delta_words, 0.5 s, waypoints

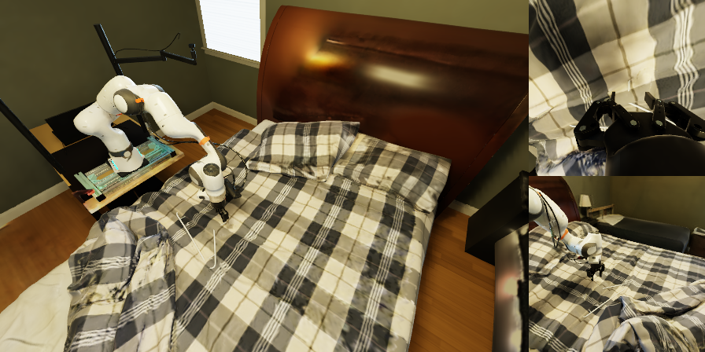R -229 971 654, -2 100 1, 60 2 -80, 66. Camera 1053, 0 72 70, 100 0 0

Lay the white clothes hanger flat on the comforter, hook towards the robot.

R right 6 down 25 near 2 tipright 1 close 12
